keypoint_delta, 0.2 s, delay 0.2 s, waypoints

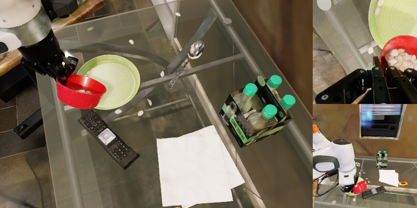R -224 525 341, 5 100 0, 98 -5 -18, 6. Camera 631, 2 89 46, 100 -2 0

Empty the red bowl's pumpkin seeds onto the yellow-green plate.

R506502509498499485486501487
